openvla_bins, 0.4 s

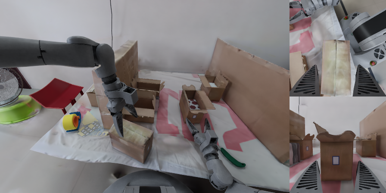R 344 155 779, 3 -61 79, 100 2 -1, 119. L -77 138 570, 23 83 50, -44 55 -71, 119. Base. Camera 669, 1 -79 -62

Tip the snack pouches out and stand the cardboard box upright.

125 118 141 129 127 129 255 128 128 128 128 128 128 252 128 128 128
